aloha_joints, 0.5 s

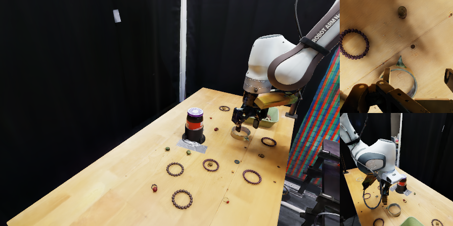R joints -2 12 4 -141 2 153 33, 481 16 77, -1 1 -100, 56 83 1, 80. Camera 357 658 484, 55 -67 -50, -78 -63 -1
[-0.036, 0.205, 0.067, -2.453, 0.028, 2.673, 0.579, 0.91]

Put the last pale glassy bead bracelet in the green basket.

[0.079, 0.177, 0.106, -2.501, -0.022, 2.698, 0.778, 0.91]
